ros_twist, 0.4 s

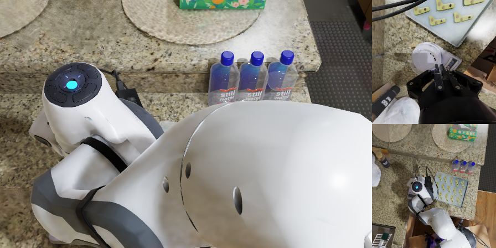R 506 175 114, 20 0 -98, -98 -1 -20, 12. Camera 90 180 812, 55 -24 -80, -37 -93 2

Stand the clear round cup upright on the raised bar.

twist: {linear: {x: 0.015, y: 0.000, z: -0.076}, angular: {x: 0.00, y: -0.01, z: 0.01}}
gripper: {position: 0.030}
